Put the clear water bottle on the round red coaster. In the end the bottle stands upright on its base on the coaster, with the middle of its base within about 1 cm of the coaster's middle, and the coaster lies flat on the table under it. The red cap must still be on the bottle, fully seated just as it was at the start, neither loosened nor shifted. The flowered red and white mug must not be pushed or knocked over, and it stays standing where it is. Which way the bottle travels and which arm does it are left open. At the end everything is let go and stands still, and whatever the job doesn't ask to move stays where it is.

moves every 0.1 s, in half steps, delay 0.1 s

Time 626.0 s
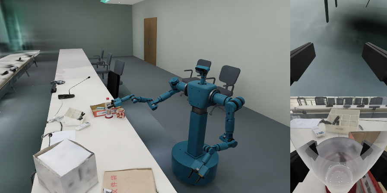C520 R396710747410531468466501594062e520720810 L603809575439566456440498580072e714763648 E500524

R502506501
R502506501
R500506500
R500504500
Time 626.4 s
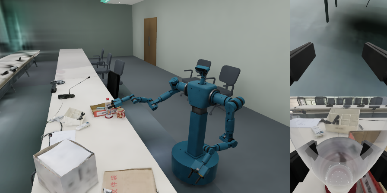C520 R396711747410531468466500594062e521720810 L603809575439566456440498580072e714763648 E500524

R502504501
R502504501
R500506500
hold
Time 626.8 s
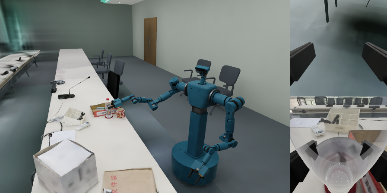C520 R396712747410531468466500594062e521721810 L603809575439566456440498580072e714763648 E500524

R500504500
R502504501
R502506501
R500500500
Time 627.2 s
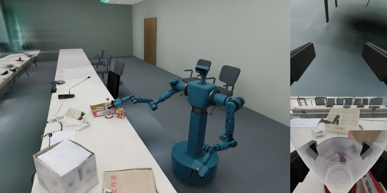C520 R396712747410530468466500594062e521721810 L603809575439566456440498580072e714763648 E500524

R500500500
hold
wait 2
R500502500500500500514
R500502500500500500510
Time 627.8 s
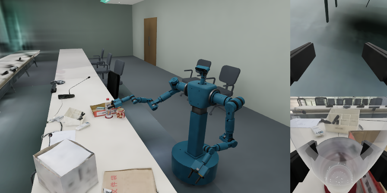C520 R396712747410530468466500594064e521721811 L603809575439566456440498580072e714763648 E500524

R500500500500500500506
hold
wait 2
R514490505
R528478509
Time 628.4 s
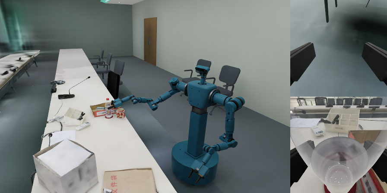C520 R398711747410530468466501594070e521722812 L603809575439566456440498580072e714763648 E500524

R546464515
R557454523
R568444525
R575438528
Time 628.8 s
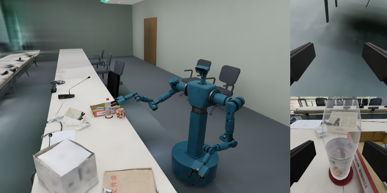C520 R407704750410530468466501594070e522723815 L603809575439566456440498580072e714763648 E500524

R564448523
R551458518
R528476509e496494517
R506492502e496494512
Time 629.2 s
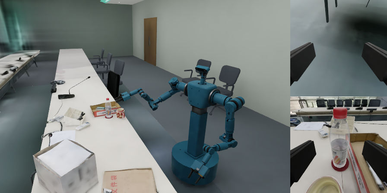C520 R419694755410530468466501594070e523724819 L603809575439566456440498580072e714763648 E500524

hold
hold
hold
hold
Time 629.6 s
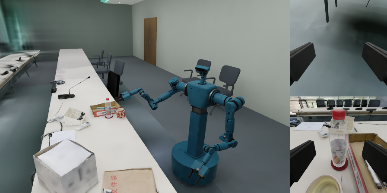C520 R420693755410530468466501594070e522724821 L603809575439566456440498580072e714763648 E500524

hold
hold
hold
hold
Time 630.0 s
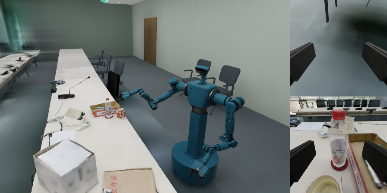C520 R420693755410530468466501594070e522724821 L603809575439566456440498580072e714763648 E500524

hold
hold
hold
hold
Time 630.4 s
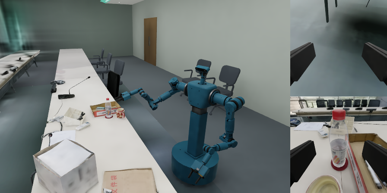C520 R420693755410530468466501594070e522724821 L603809575439566456440498580072e714763648 E500524

hold
hold
hold
hold
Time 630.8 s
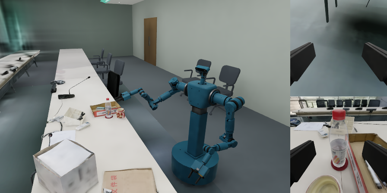C520 R420693755410530468466501594070e522724821 L603809575439566456440498580072e714763648 E500524

done
